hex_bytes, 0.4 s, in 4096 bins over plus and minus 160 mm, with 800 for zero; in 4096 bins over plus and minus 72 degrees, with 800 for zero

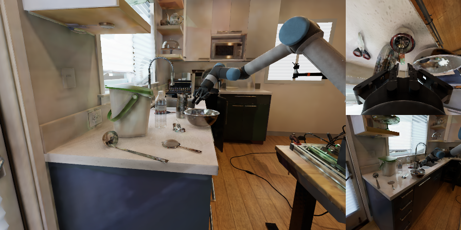R 147 178 1138, -58 74 -34, 57 8 -81, 27. Camera 294, 0 23 97, 100 0 0

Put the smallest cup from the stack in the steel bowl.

8077FC9687FC8007FBB2F
